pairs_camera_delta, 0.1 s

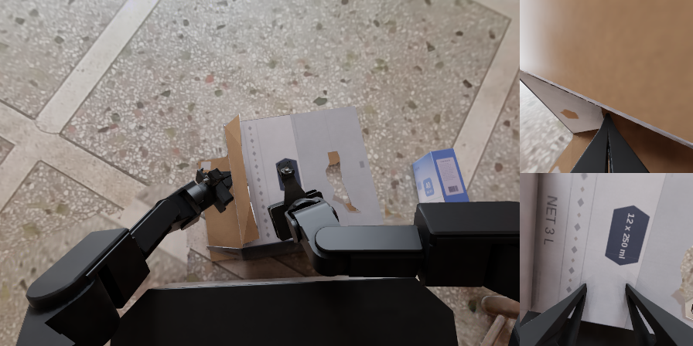R 63 77 787, -15 -4 99, 94 -33 13, 56. L -47 -2 889, 76 -51 41, 61 77 -18, 0. Camera 950, 4 -24 -97

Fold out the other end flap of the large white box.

R: position x=+4 y=+6 z=+4 rotation rx=-0.9 ry=+0.8 rz=+0.3 grip=+1 | L: position x=-43 y=-5 z=+1 rotation rx=-2.4 ry=-4.5 rz=-4.9
